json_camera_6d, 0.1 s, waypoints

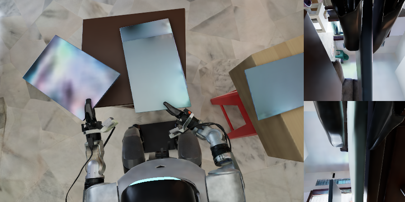R 52 16 801, -82 -56 11, 4 13 99, 29. L -218 10 752, -17 -97 14, -6 -14 -99, 12. Camera 1570, -5 -13 -99
{"right": {"position": [0.052, 0.016, 0.801], "rotation": [0.568, -0.819, 0.081, 0.044, 0.128, 0.991], "gripper": 0.029}, "left": {"position": [-0.218, 0.010, 0.752], "rotation": [-0.983, 0.180, 0.032, -0.057, -0.137, -0.989], "gripper": 0.012}}

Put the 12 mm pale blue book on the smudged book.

{"right": {"position": [0.056, 0.035, 0.798], "rotation": [0.474, -0.875, 0.097, 0.046, 0.135, 0.990], "gripper": 0.030}, "left": {"position": [-0.219, 0.010, 0.752], "rotation": [-0.983, 0.181, 0.027, -0.052, -0.137, -0.989], "gripper": 0.000}}
